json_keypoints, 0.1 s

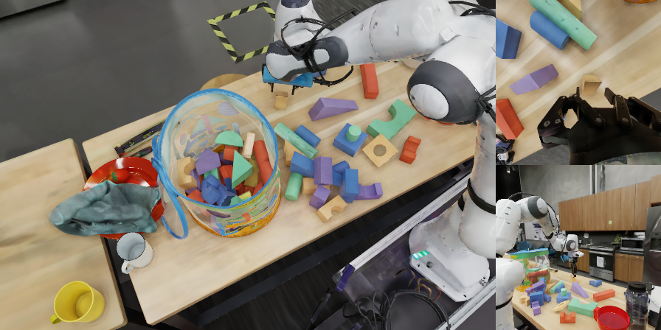R 626 56 71, -1 1 -100, 71 71 0, 62. Camera 83 585 1030, 36 -26 -89, -59 -81 0
{"arm": {"points": [626.3, 55.4, 191.1, 596.6, 27.1, 71.1, 654.5, 85.2, 71.1]}}

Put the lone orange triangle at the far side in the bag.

{"arm": {"points": [626.3, 55.5, 182.3, 596.5, 27.6, 62.3, 654.6, 84.7, 62.3]}}
